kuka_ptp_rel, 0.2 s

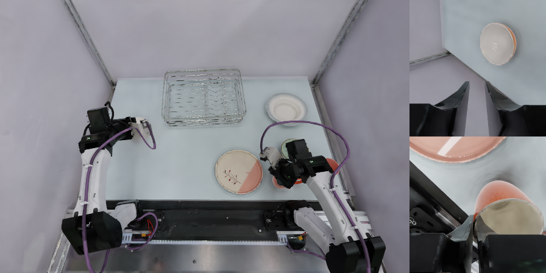R joints 10 48 39 -64 -14 -38, 135 -262 94, 24 29 -93, 77 -64 1, 4. L joints 11 62 59 -41 21 90, 317 343 228, 73 -23 -65, -68 -15 -72, 22. Camera -176 11 955, 52 2 -86, 1 -100 -2

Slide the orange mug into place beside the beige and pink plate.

R: PTP_REL {A1 0.21, A2 1.27, A3 2.26, A4 -1.67, A5 -0.70, A6 -1.84}
R: GRIP(0.0)
L: PTP_REL {A1 0.14, A2 0.05, A3 0.07, A4 -0.06, A5 0.04, A6 0.10}
L: GRIP(22.5)
